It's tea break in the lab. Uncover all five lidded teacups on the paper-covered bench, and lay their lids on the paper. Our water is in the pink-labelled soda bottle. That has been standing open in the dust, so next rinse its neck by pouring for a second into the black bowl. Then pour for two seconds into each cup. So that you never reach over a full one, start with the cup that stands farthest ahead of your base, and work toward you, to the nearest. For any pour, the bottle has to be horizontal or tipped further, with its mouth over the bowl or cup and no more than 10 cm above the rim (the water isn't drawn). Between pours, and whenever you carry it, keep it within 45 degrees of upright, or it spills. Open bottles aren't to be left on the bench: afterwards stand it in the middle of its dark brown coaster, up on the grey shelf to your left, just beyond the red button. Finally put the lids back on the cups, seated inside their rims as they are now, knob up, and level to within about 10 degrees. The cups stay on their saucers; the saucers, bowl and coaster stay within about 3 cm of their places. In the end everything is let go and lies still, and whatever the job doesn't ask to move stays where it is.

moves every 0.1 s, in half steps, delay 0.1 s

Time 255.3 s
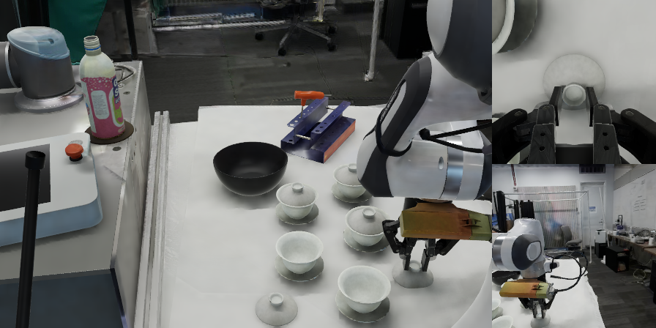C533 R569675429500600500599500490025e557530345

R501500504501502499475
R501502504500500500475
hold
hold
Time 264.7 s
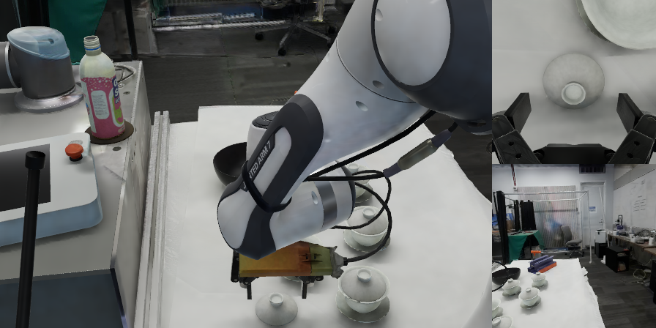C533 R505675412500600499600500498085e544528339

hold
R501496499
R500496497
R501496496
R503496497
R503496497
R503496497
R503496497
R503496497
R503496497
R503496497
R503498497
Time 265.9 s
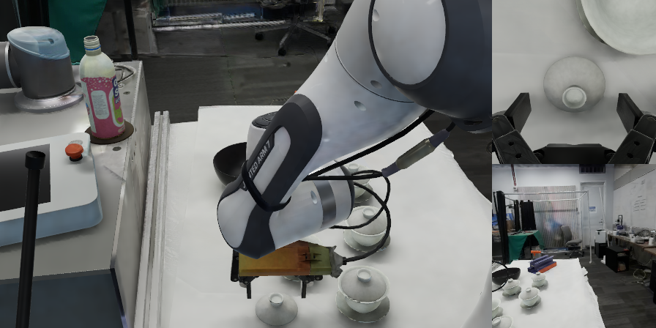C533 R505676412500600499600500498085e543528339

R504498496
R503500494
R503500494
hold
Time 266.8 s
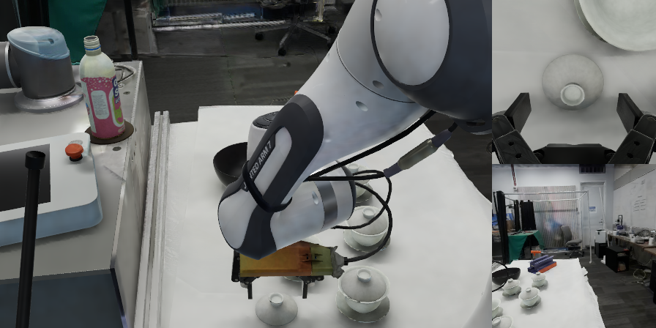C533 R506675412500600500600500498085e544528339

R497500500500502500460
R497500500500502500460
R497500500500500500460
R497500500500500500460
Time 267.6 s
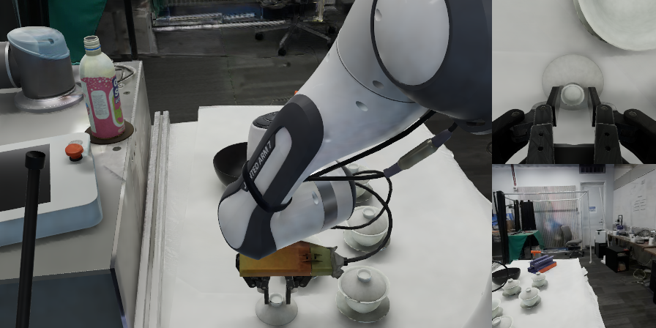C533 R506675412500600500600500497027e544528339

R497502500500500500475
R497502500500500500475
R497486500500500500475
R499472501
R500436503500498500490
R501404501500494500490
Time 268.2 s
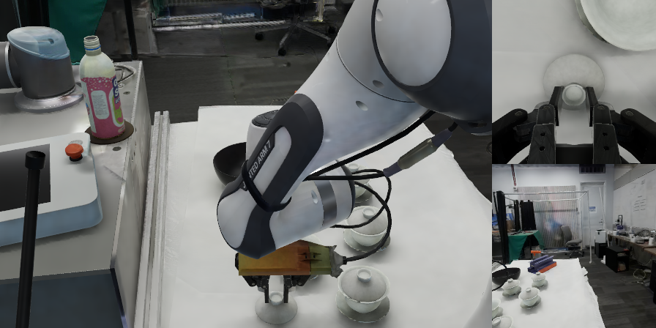C533 R505674412500600500600500497025e544527337

R499382513499490501490
R497372523499486501490
R496398541499484501490
R495428554497484503490
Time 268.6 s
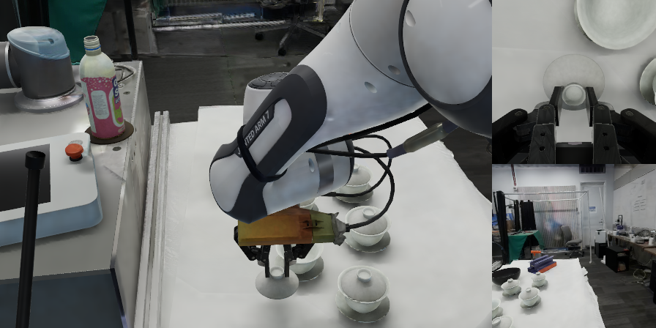C533 R506659415502600501600498501025e545525328

R506464571494484503490
R520490585493484504490
R523504579493488504490
R543516576492488503490
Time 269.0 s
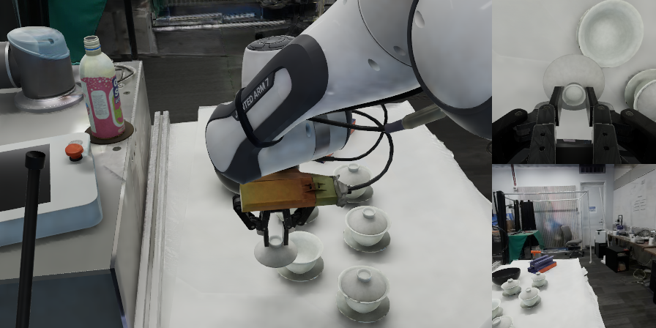C533 R506650423501600503600499507025e546524326

R553520569493488501490
R557518562493488501490
R548526551494490500490
R537532539494492500490
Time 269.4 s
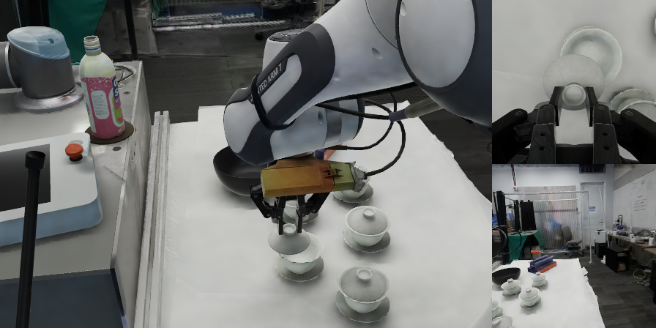C533 R513652431500600502599500511025e546526333

R526536531496494499490
R517536525497494500490
R511534525
R509532525
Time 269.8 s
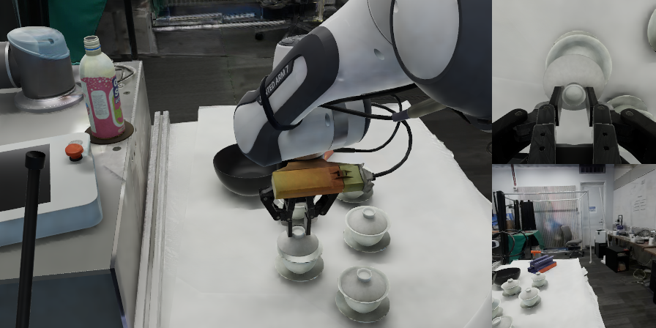C533 R516656432501600500599499512025e547527337

R509530525
R509530523
R509530523
R510526521
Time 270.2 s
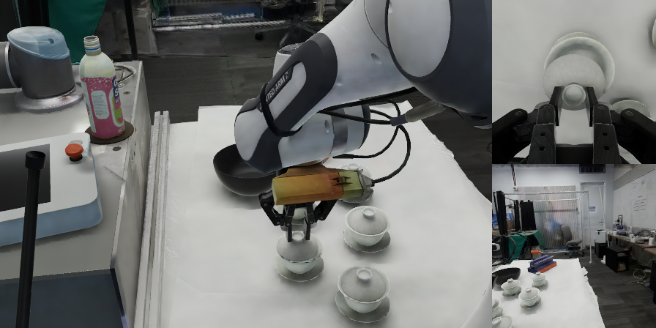C533 R516659433501600500599499512025e547528339

R510520521
R510514521
R510510521
R510510521
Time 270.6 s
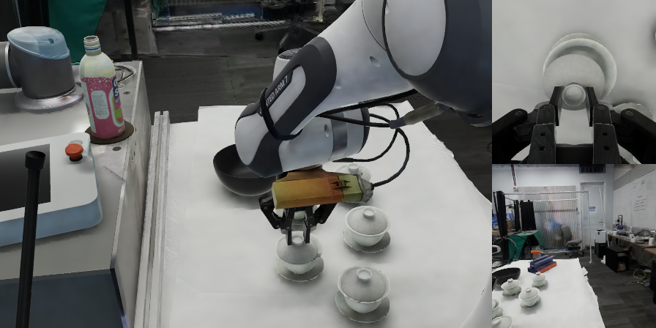C533 R516660433500600500599500512025e547528340

R510510521
R510510518
R506508514
R501506507
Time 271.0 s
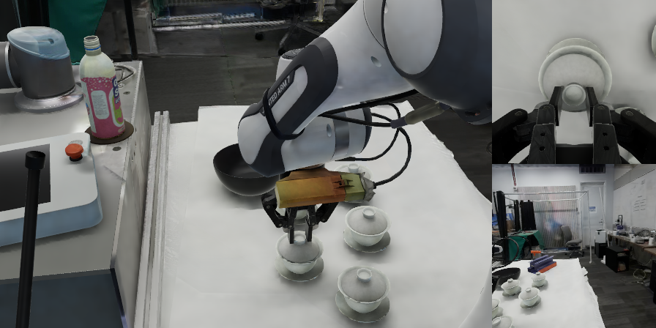C533 R517661435500600500599500513025e547529341

hold
hold
hold
R497498497
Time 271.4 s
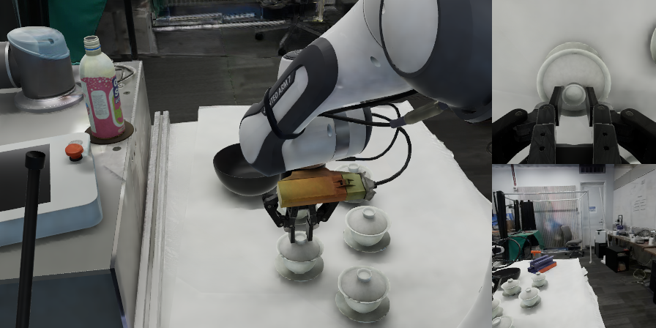C533 R517662436500600500599500514025e547529343

R497498497
R497498497
R497498497
R497498497
R497498497
R497498497
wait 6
R501498499500502500540
R501496499500502500540
R501486499500502500540
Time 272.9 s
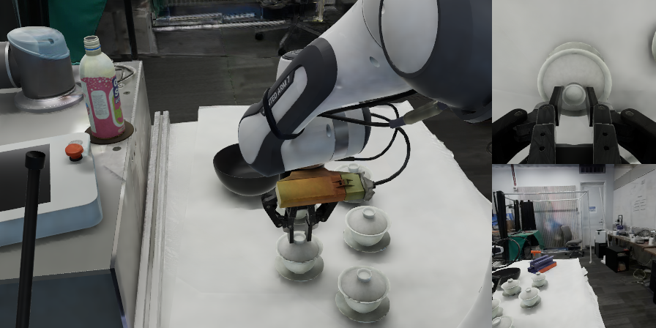C533 R517662436500600500599500514029e547529343

R501478499500502500540
R503452497500500500540
R501428496499500499535
R501406493497500500527
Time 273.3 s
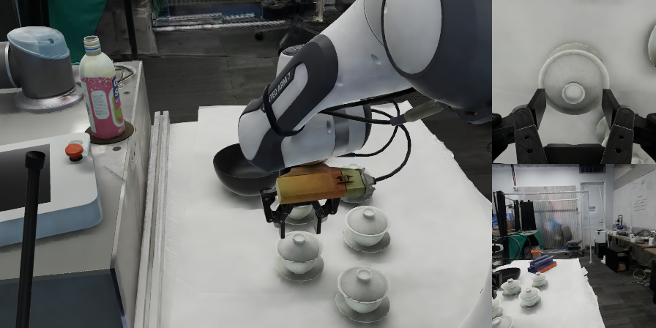C533 R517659436500600501599499514062e547528341

R499392493497500500519
R497404492497502503511
R496422490
R494454489496500504500
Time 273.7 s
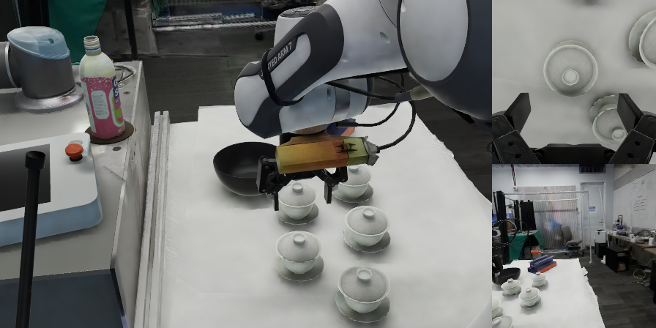C533 R518644437502600502599498514085e547526333

R494480489496498504500
R493496490493498504500
R493502490493498504500
R493502493494498506500
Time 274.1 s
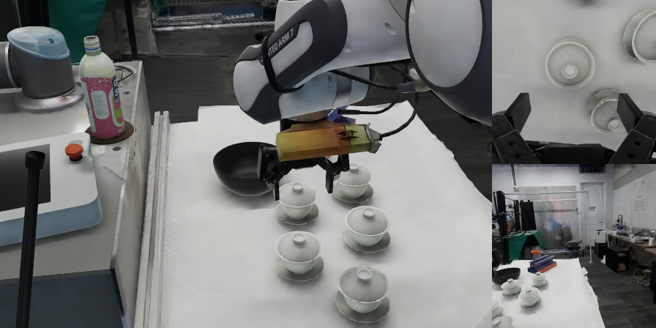C533 R518640436502600502599497513085e548525330

R491502494496498504500
R494502497
hold
hold
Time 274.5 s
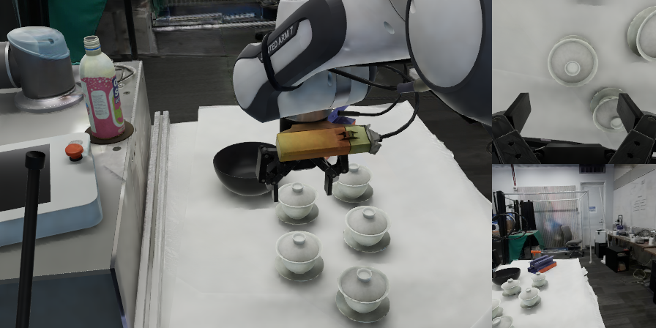C533 R517640435501600501599499514085e548525330

hold
hold
hold
hold
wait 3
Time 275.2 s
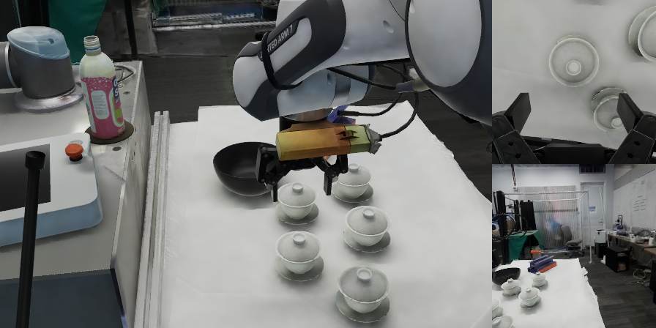C533 R517640435500600500599500514085e548525330

hold
hold
hold
hold
